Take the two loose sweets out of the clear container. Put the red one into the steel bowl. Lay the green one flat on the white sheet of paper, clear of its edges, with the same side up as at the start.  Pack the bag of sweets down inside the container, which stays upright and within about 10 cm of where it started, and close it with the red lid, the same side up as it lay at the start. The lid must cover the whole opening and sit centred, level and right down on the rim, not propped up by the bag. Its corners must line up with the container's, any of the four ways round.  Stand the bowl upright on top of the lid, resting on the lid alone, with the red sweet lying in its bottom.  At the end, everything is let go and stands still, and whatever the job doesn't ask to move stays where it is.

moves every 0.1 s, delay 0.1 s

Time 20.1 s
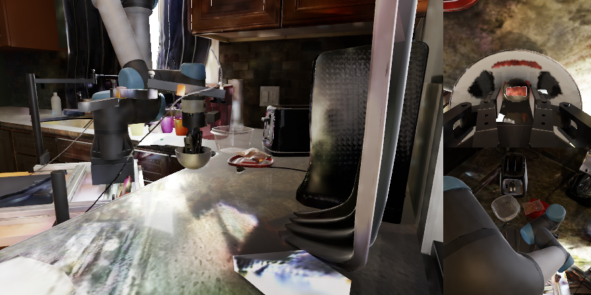C513 R477568492500600500480500402035

R503445501500501500500
R521450507499510499540
R537468514499519499540
R558488522500529500540
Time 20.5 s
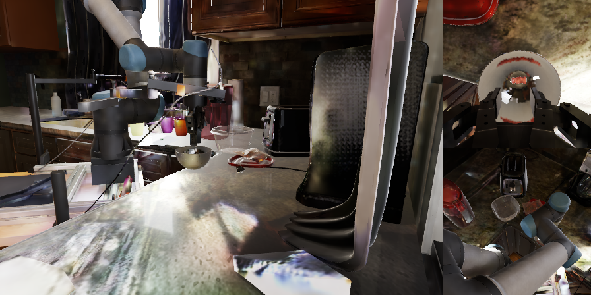C513 R483553494500600500469500405048

R566495526500532500537
R572501529500535500525
R572501529500536500513
R571501527500535500500
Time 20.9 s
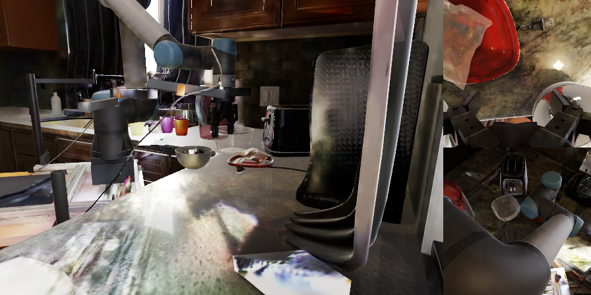C513 R508552504500600500433500426084

R569500527500534500500
R552500521500525500500
R537500515500518500500
R517501506500508500500
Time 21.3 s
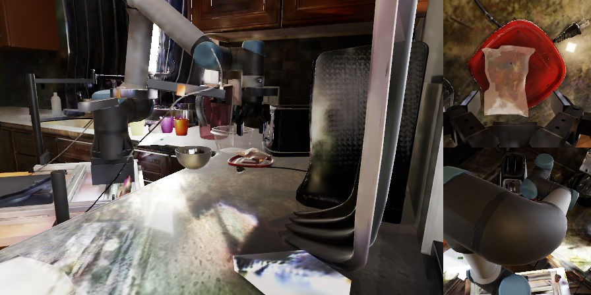C513 R528552511500600500412500453084

R508500503500504500500
hold
hold
hold
